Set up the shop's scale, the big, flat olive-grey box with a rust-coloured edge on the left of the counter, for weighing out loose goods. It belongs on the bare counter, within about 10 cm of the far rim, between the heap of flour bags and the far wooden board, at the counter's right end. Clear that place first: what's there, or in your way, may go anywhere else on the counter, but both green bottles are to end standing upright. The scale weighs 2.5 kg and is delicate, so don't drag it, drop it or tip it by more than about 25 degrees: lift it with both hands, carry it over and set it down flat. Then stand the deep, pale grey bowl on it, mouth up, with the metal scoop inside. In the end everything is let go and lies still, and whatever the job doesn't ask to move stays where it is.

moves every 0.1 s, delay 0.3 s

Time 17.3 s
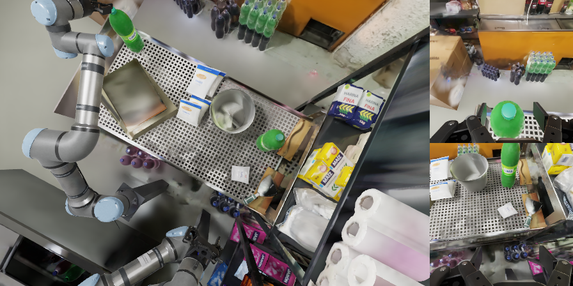C586 R493728181529587540582499443087 L374735421527571565592500461074

hold
hold
hold
hold
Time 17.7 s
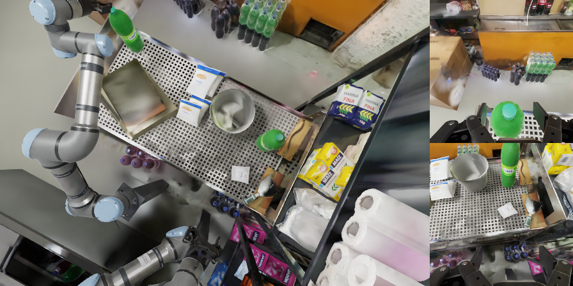C586 R493728181529587540582499443087 L374734421528571565592500461074

R502499501
R507497504500502502500
R516495509500504503500
R527492517500507506500
R538491527500510508500
R548492538500513510500
R557495551500516511500
R563501565500518512500
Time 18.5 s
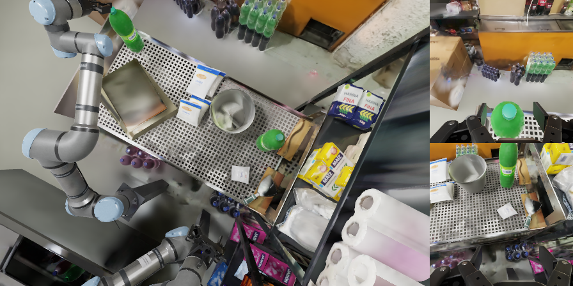C586 R496727182528588539581501441087 L373733421528571565592500461074

R567510580500520512500
R567522595499522512500
R564535609499523512500
R547532588499518509500
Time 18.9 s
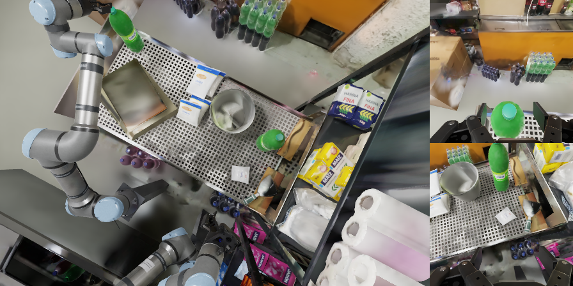C586 R509726193525590536572508431087 L373734421528571565592500461074

R540543596499518508500
R532555604499519507500
R525570617498521507500
R517559594499517505500
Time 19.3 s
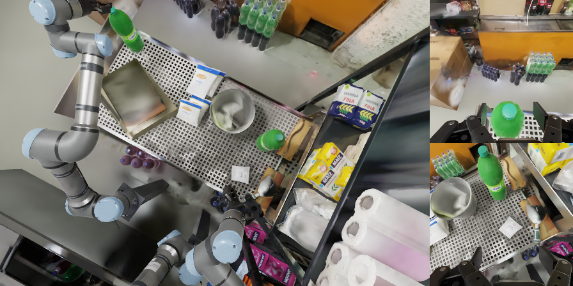C586 R524732216522593531558514420087 L373734421528571565592500461074

R509569599499517505500
R500577600499517504500
R497563578499513503500
R491571581499514503500
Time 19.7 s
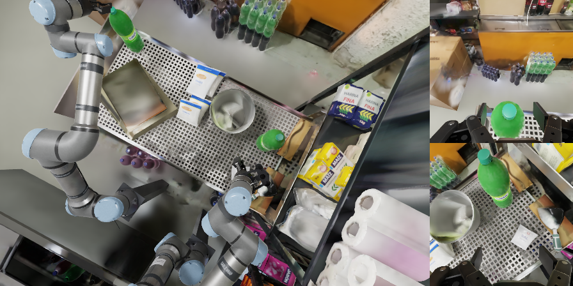C586 R531745241521594527544516411087 L373734421528571565592500461074

R485576579500514502500
R480581579500515502500
R477580573500514501500
R477570561500512501500
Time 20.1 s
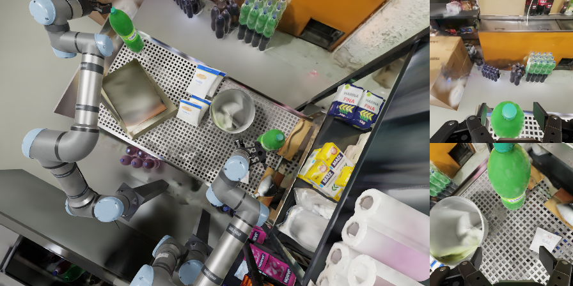C586 R530762262521595523532516407087 L373734421528571565592500461074

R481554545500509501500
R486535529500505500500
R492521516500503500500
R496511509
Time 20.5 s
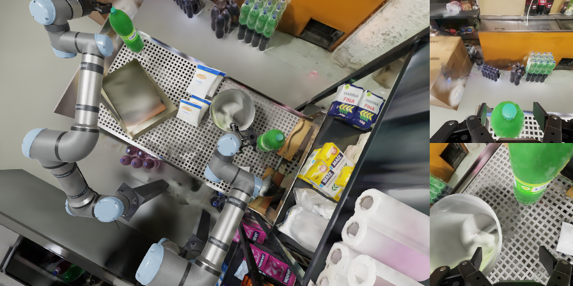C586 R526780279522595521521516404087 L374734421528571565592500461074

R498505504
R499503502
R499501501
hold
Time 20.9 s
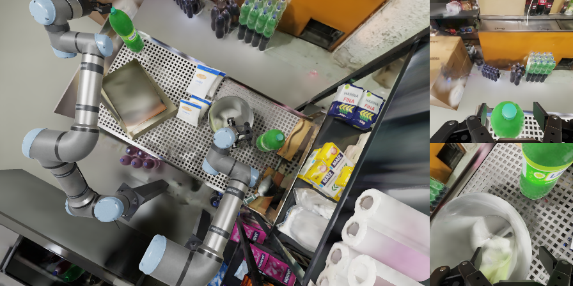C586 R523787284523595520517516403087 L373734421528571565592500461074

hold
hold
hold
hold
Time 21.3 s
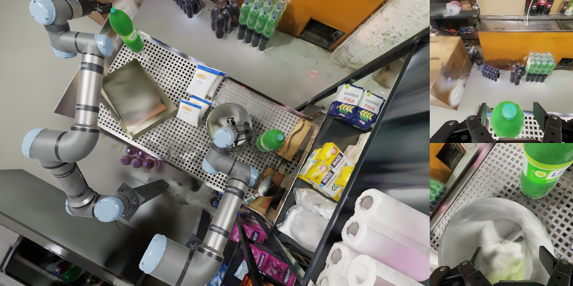C586 R523787285523595520517516403087 L373734421528571565592500461074

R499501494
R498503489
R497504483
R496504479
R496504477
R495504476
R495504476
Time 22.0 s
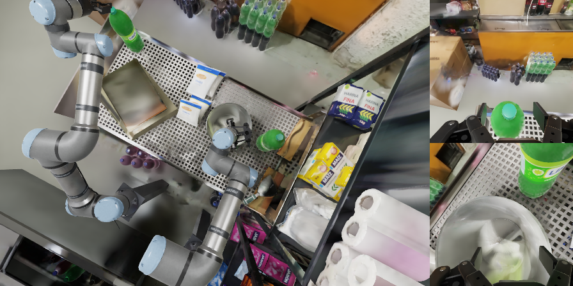C586 R522788283523595520517516403087 L373734421528571565592500461074

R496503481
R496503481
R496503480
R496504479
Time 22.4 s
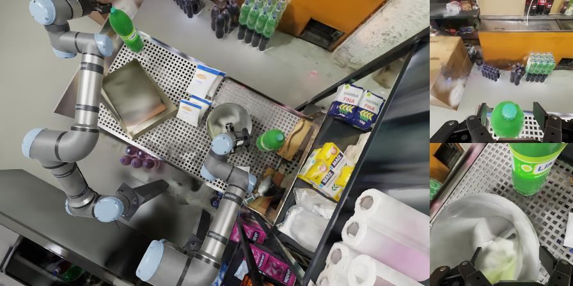C586 R521789278523595520517516403087 L373734421528571565592500461074

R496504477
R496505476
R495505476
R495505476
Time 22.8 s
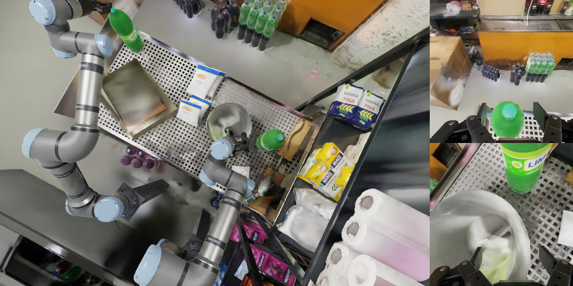C586 R520790274523595520517516403087 L373734421528571565592500461074

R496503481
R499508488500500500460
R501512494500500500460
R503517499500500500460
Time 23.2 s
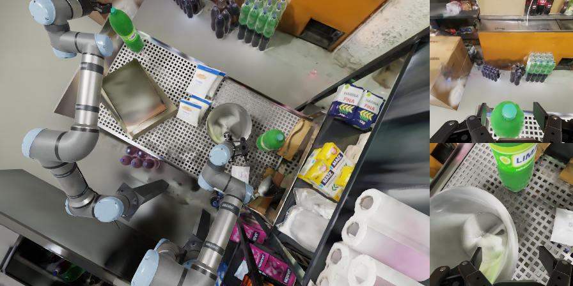C586 R519792267523595520517516403087 L373734421528571565592500461074

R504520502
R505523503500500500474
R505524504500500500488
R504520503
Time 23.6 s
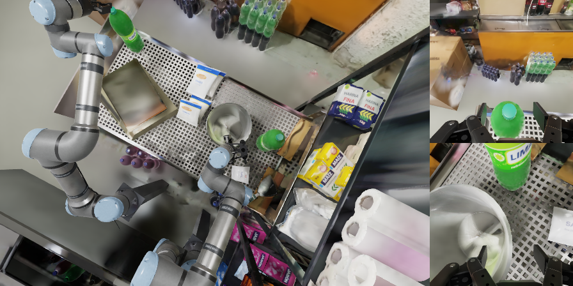C586 R519794266523595520517516403067 L373734421528571565592500461074

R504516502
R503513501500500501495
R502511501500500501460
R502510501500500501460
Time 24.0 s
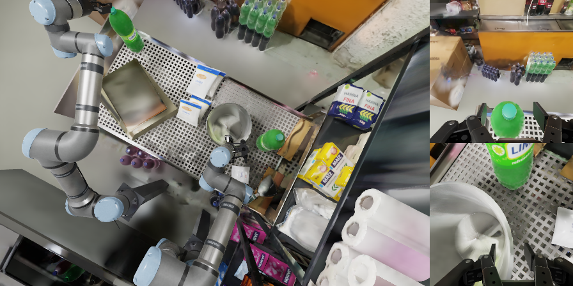C586 R520799267523595520517516403048 L373734421528571565592500461074

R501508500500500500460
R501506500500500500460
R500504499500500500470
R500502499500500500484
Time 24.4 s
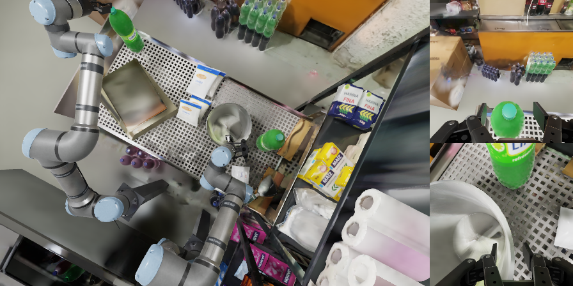C586 R521802267523595520517517403037 L373734421528571565592500461074

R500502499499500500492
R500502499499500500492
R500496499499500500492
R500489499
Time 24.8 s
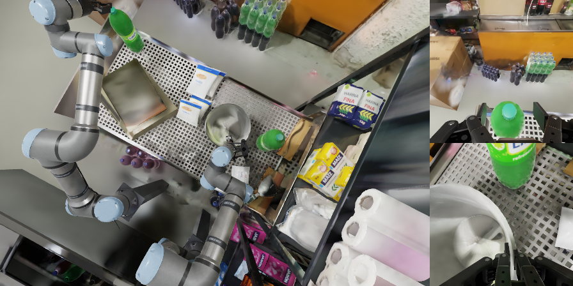C586 R521802267523595521517517403007 L373734421528571565592500461074

R500483499
R500478500
R500473501
R500472501
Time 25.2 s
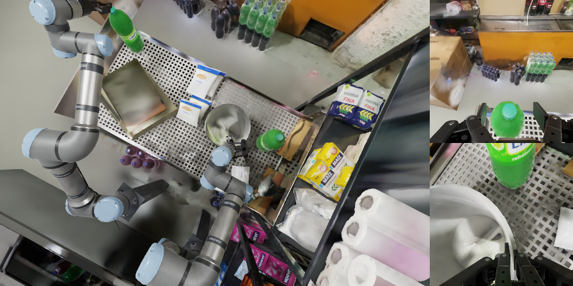C586 R521802267523595519517516403007 L373734421528571565592500461074

R500473501
R500473501
R500473501
R500472501
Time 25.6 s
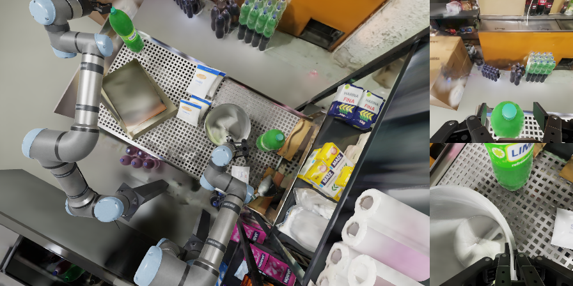C586 R521797267523595519516515403007 L373734421528571565592500461074

R500472501
R500471501
R500471501
R500473501
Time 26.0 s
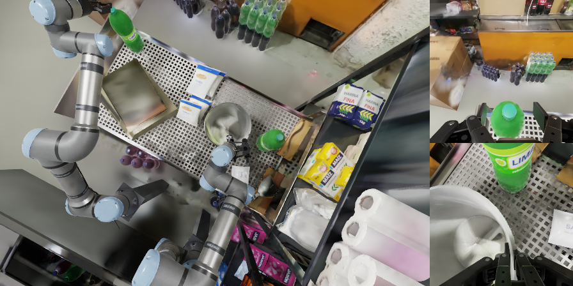C586 R521792267523596519516515403007 L374734421528571565592500461074

R500473501
R500473501
R500472501
R500471501
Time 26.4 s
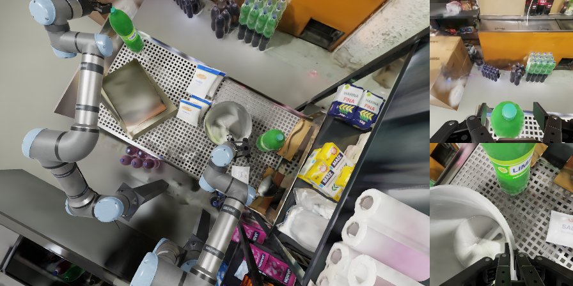C586 R521786267523596519516515403007 L374734421528571565592500461074

R500471501
R500471501
R500473501
R500479501
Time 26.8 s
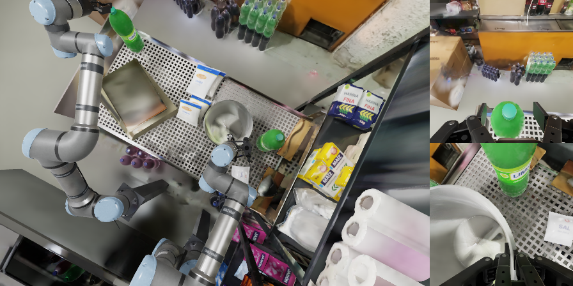C586 R521780267523596519516515403007 L374734421528571565592500461074

R500485501
R500490501
R500493501
R500495501
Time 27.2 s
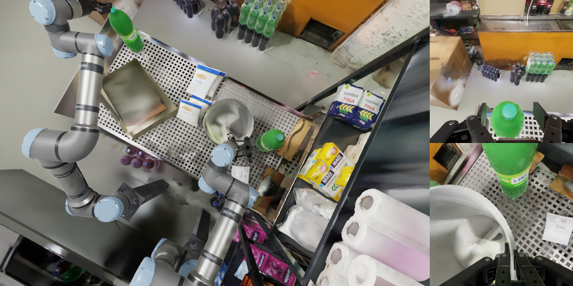C586 R521775267523595519516515403007 L374734421528571565592500461074

R500497501
hold
hold
hold
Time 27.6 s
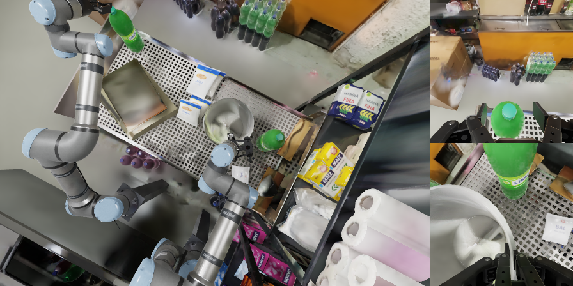C586 R521773267523595519517516403007 L374734421528571565592500461074

hold
R481499493
R436496474
R383494444
R392495447
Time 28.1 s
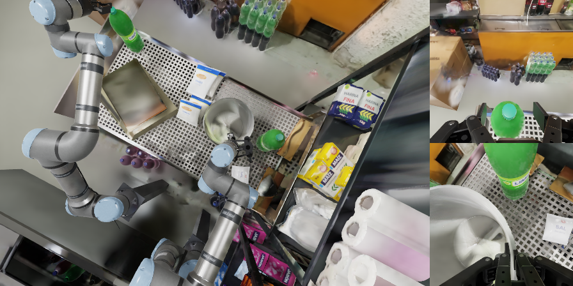C586 R521772267523595520517516403007 L374734421528571565592500461074

R368498422
R403500437
R398505423
R415507429
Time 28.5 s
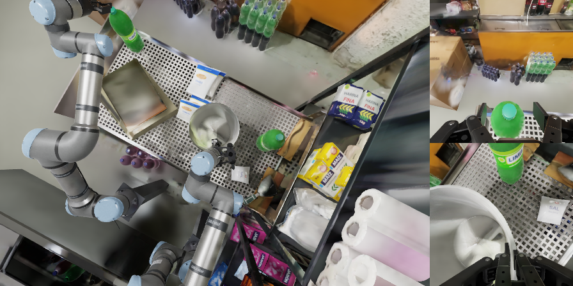C586 R504771260523595520517516403007 L374734421528571565592500461074

R438507445
R461505462
R479504478
R491502489
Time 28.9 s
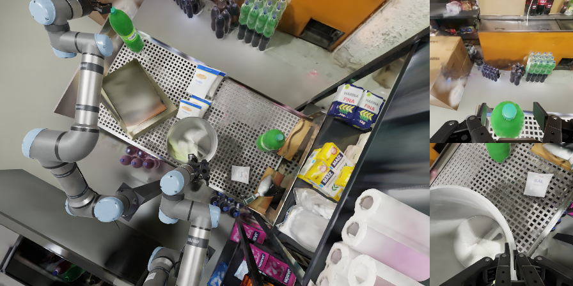C586 R476771241523595520517516403007 L374734421528571565592500461074

R496502494
R499501497
R500501498
hold
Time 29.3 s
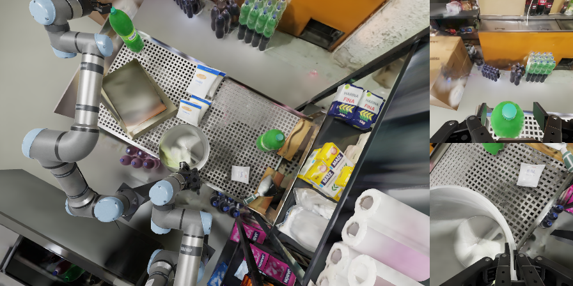C586 R469772235523595520517517403007 L374734421528571565592500461074

hold
hold
hold
hold
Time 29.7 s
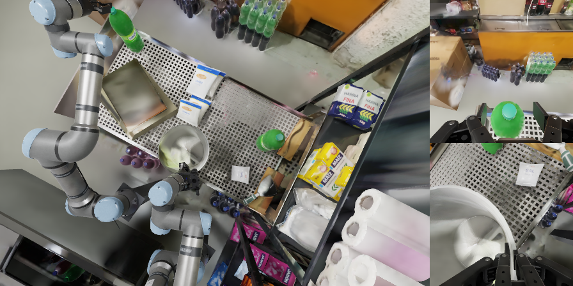C586 R468772234523595520517516403007 L374734421528571565592500461074

R500506501
R500512501
R500518501
R500522500
R500524500
R500525500
R500521500
R500521500
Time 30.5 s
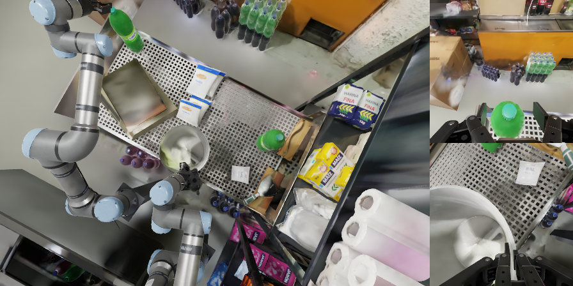C586 R468776234523595520517516403007 L374734421528571565592500461074

R500521500
R500523500
R499524500
R499525500
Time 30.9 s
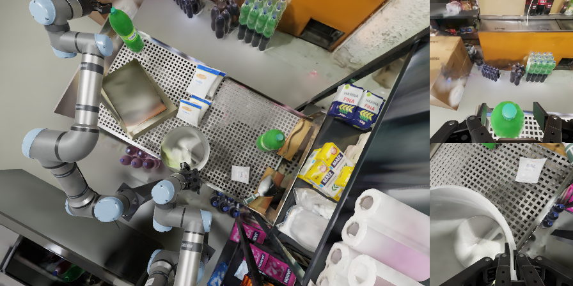C586 R469781234523595520517516403007 L374734421528571565592500461074

R499525500
R499521500
R499521500
R499521500
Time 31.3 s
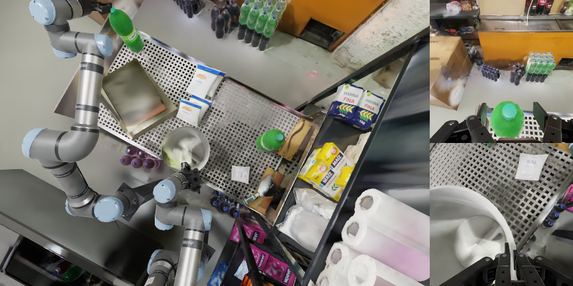C586 R469786234523595520517516403007 L374734421528571565592500461074

R500523500
R500524500
R500525500
R500525500
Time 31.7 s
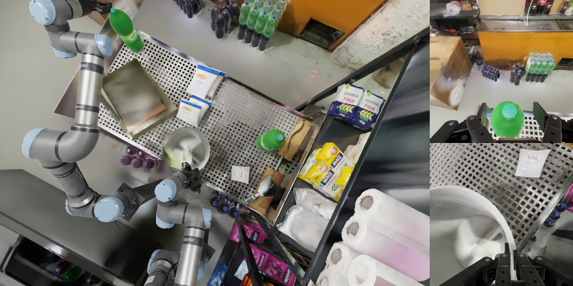C586 R469791234523595520517516403007 L374734421528571565592500461074

R500521500
R499517500
R499513500
R499511500
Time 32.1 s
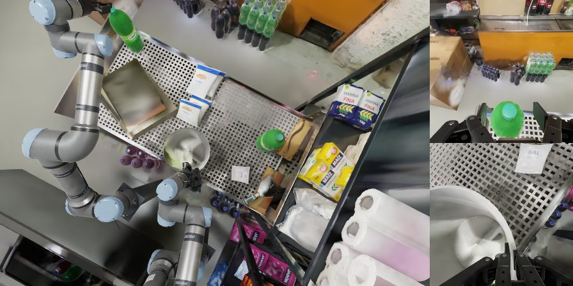C586 R469796234523595520517516403007 L374734421528571565592500461074

R499509500
R499507500500499500525
R499506500500499500525
R499504500500499500525
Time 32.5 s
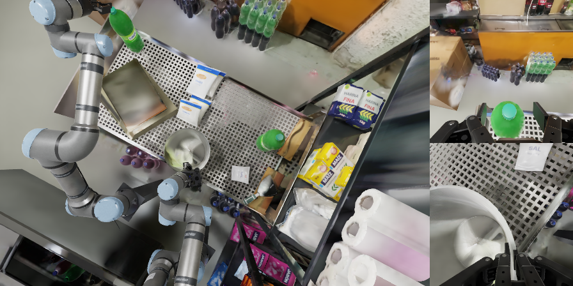C586 R469800234523595520517516403007 L374734421528571565592500461074

R499503500500500500525
R499502500500500500515
hold
R498495499500500500512
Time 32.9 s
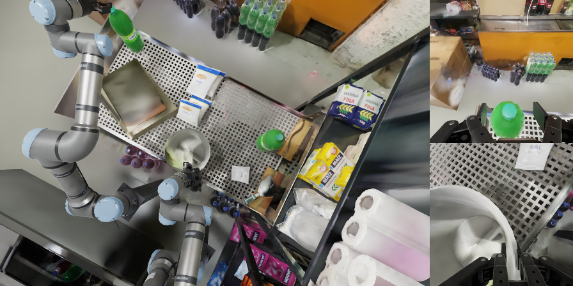C586 R469802234523595520517516403024 L374734421528571565592500461074

R497489497500500500512
R496483496500500500512
R496478496501500500512
R495476496
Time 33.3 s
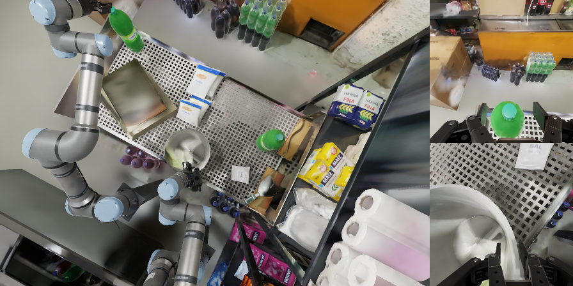C586 R468802234523595520517516403032 L374734421528571565592500461074

R495475496
R496478497
R496478497500500500512
R496478496500500500512
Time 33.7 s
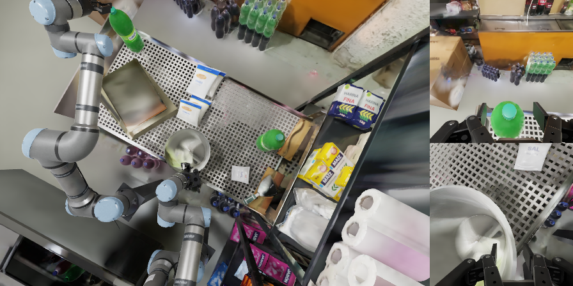C586 R467798233523595520517516403044 L374734421528571565592500461074

R495477496500500500512
R495475496500500500512
R495474496
R495474495
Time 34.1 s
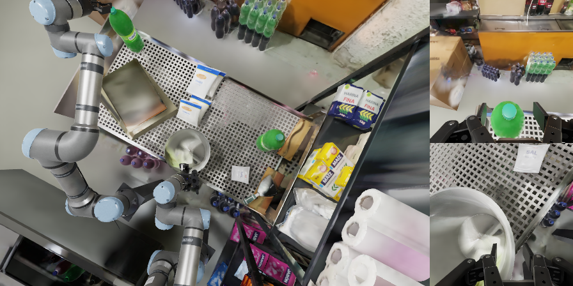C586 R466793232523595520517516403049 L374734421528571565592500461074

R496478496
R497484497
R498489499
R499493499
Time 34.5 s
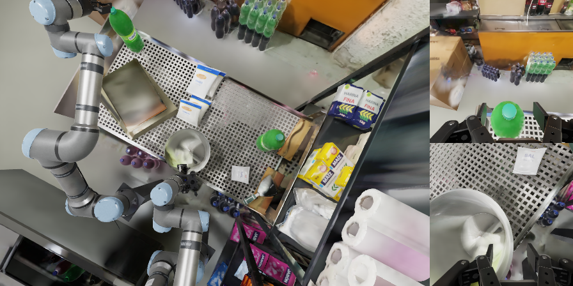C586 R465788231523595520517516403056 L374734421528571565592500461074

R500496500
R500497500
R500497500
R500498500
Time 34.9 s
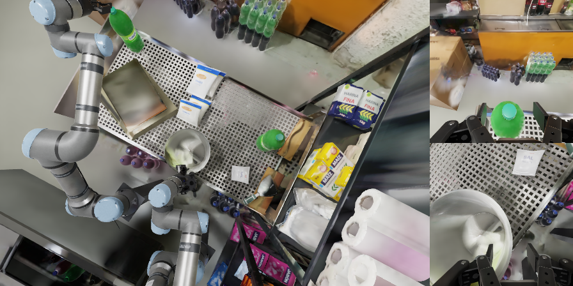C586 R464785230523595520517516403056 L374734421528571565592500461074

hold
hold
hold
hold
hold
